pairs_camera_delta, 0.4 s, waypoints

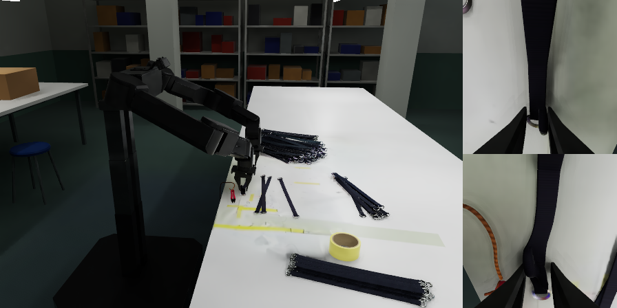R 52 147 1579, -1 94 35, 99 6 -14, 27. L 107 51 1821, 1 95 32, -99 -5 16, 23. Camera 691, 0 -94 -34

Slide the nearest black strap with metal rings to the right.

R: position x=+5 y=+0 z=-16 rotation rx=-0.3 ry=+0.2 rz=-1.0 grip=-10 | L: position x=-10 y=-3 z=+14 rotation rx=+0.6 ry=-1.3 rz=-0.4 grip=-6
